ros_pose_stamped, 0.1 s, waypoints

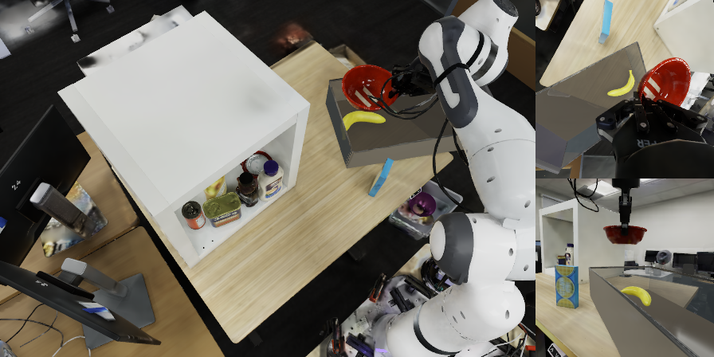R 485 -355 246, 30 21 -93, 75 54 37, 7. Camera 189 366 1078, 34 -30 -89, -64 -76 1
pose: {position: {x: 0.4853, y: -0.3553, z: 0.2460}, orientation: {x: 0.448, y: 0.874, z: 0.164, w: 0.090}}
gripper: {position: 0.0075}

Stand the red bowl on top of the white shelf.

pose: {position: {x: 0.4821, y: -0.2867, z: 0.3208}, orientation: {x: 0.475, y: 0.860, z: 0.164, w: 0.088}}
gripper: {position: 0.0000}
